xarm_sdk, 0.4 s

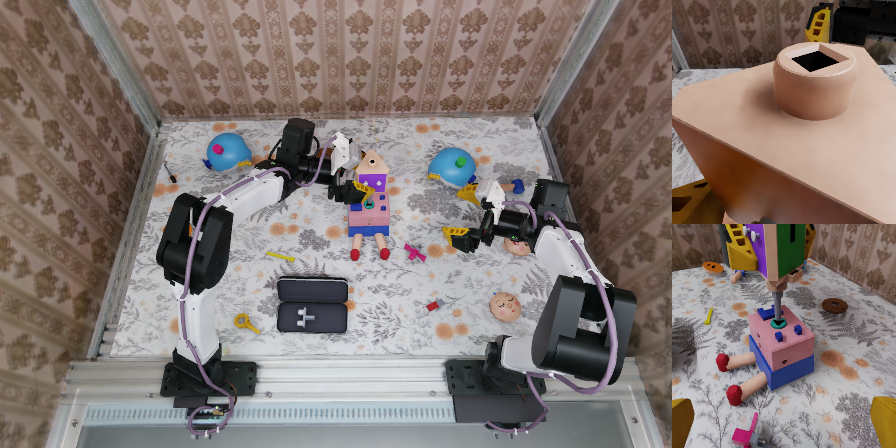R 307 -228 184, 43 86 -28, 89 -45 1, 92. L 393 -48 197, 1 -96 -26, -100 0 -1, 62. Camera -154 6 958, 49 2 -87, 0 -100 -3
right.set_servo_cartesian([307.1, -228.3, 184.4, 178.5, -74.0, 64.9])
right.set_gripper_position(841)
left.set_servo_cartesian([393.1, -47.6, 197.0, -178.6, -74.7, -91.1])
left.set_gripper_position(563)

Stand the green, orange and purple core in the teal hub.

right.set_servo_cartesian([307.0, -228.4, 184.6, 177.9, -74.0, 65.5])
right.set_gripper_position(836)
left.set_servo_cartesian([395.2, -45.8, 191.0, -179.0, -74.6, -90.7])
left.set_gripper_position(189)
